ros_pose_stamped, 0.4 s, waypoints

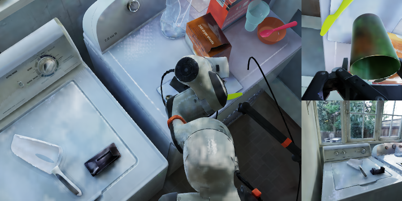R 449 -524 169, 3 -52 -85, 100 6 -1, 73. Camera 216 -5 1295, 25 -24 -94, -68 -73 0
pose: {position: {x: 0.4490, y: -0.5242, z: 0.1687}, orientation: {x: 0.658, y: 0.702, z: -0.189, w: 0.197}}
gripper: {position: 0.0729}

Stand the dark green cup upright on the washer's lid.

pose: {position: {x: 0.5103, y: -0.3703, z: 0.1751}, orientation: {x: 0.527, y: 0.806, z: -0.140, w: 0.227}}
gripper: {position: 0.0328}
